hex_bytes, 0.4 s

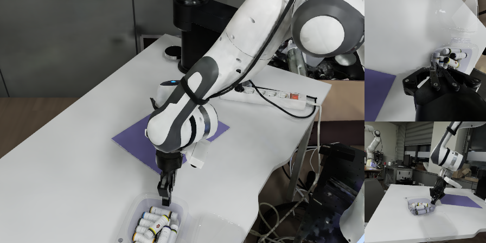R -44 915 721, -7 94 -33, -21 -33 -92, 10. Camera 962, 0 65 76, 100 0 0

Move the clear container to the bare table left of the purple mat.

800800800800800800FFB
